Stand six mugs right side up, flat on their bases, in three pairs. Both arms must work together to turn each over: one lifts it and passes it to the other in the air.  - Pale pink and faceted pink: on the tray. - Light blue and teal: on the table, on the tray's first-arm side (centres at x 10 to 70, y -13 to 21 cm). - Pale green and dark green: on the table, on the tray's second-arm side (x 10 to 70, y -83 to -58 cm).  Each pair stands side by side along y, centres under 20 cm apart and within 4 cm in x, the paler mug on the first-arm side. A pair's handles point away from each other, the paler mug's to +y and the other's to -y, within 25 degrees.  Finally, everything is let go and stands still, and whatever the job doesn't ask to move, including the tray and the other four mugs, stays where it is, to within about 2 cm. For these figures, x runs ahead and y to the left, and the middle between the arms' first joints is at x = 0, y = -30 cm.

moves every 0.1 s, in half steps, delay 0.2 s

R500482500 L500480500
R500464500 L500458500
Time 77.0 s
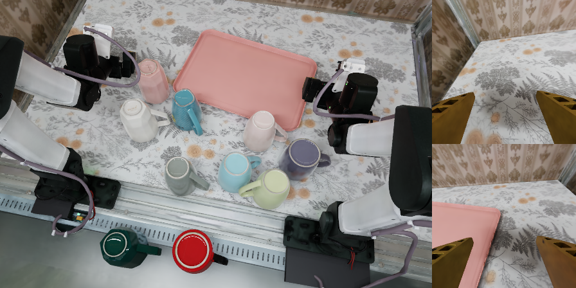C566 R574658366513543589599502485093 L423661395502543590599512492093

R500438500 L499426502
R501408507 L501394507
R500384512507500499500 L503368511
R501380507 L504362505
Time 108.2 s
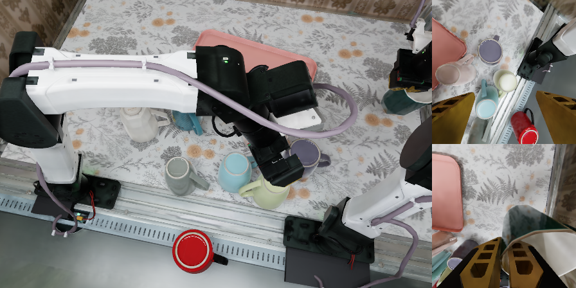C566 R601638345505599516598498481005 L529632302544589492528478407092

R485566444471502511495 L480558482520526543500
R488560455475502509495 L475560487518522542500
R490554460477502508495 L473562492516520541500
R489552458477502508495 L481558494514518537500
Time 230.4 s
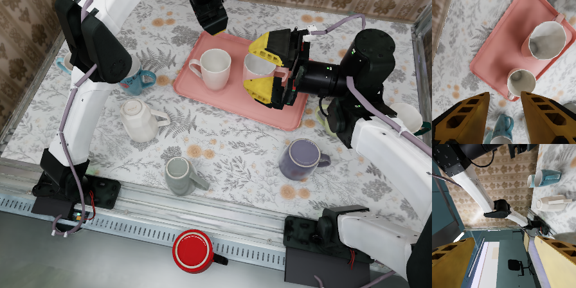C566 R511605335402502521502600499089 L497633390526596510533501406045

L498516499
hold
L498494499
L498496499
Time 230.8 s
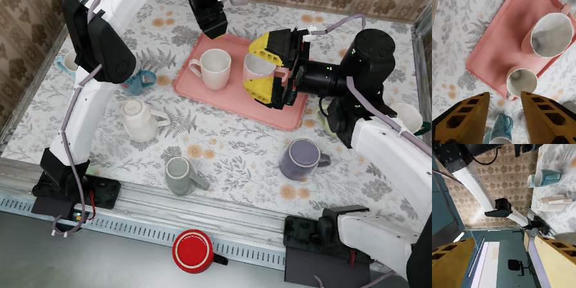C566 R511605335402502521502600499089 L496636389523597507533499406045

L499496497
L499496497
L500490500
L502484501
L502482501
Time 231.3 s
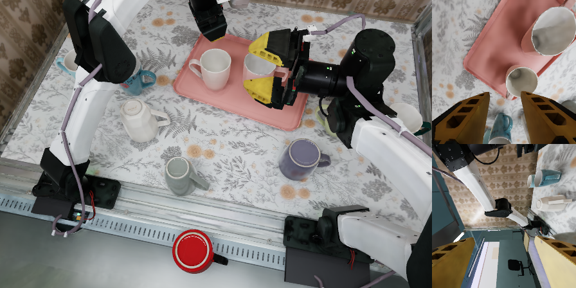C566 R511605335402502521502600499089 L495638389521598506534498406045

L504484502
L502484501
L502484501
L502484501
L502486501
L502488501
L502492501
L504496502
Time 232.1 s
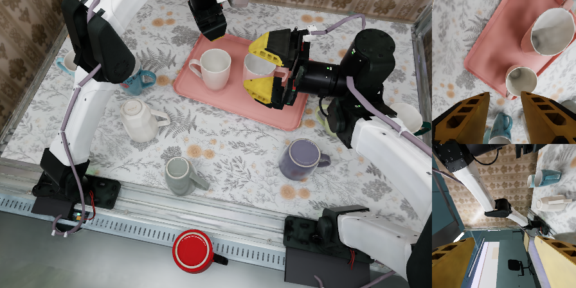C566 R511605335402502521502600499089 L495637389522597506533499406045

hold
hold
L502504501
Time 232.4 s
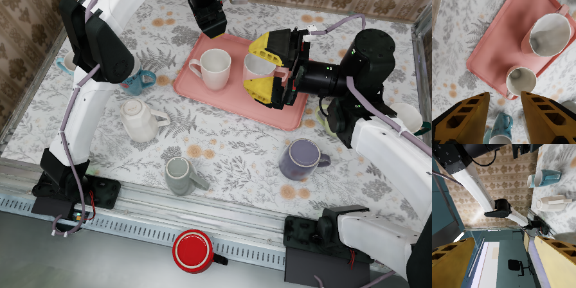C566 R511605335402502521502600499089 L496635389523597508533500406045

done
